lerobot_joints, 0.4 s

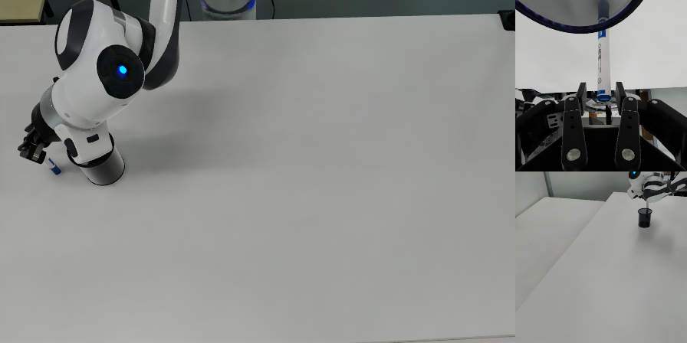R joints -5 32 -9 -85 -45 115 -78, 675 -316 135, -6 -71 -70, 100 -8 0, 39. Camera 1066 116 852, -43 0 -90, -3 100 2
{"j1.pos": -5.3, "j2.pos": 31.6, "j3.pos": -9.1, "j4.pos": -84.5, "j5.pos": -45.2, "j6.pos": 115.5, "j7.pos": -77.8, "grip.pos": 43}

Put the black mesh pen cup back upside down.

{"j1.pos": -4.2, "j2.pos": 30.8, "j3.pos": -9.0, "j4.pos": -84.8, "j5.pos": -45.3, "j6.pos": 114.2, "j7.pos": -77.4, "grip.pos": 55}
